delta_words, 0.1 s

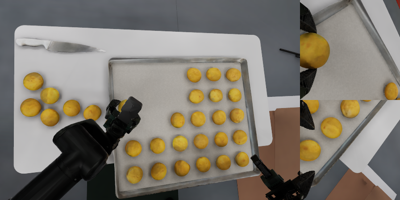R 659 733 -168, 35 87 36, 72 0 -69, 83. L 88 777 62, 31 83 47, 83 0 -56, 70. Camera 857, 22 97 12, 97 -23 0

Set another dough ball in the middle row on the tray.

R right 0 L right 39 down 1 near 18 cw 1 close 2
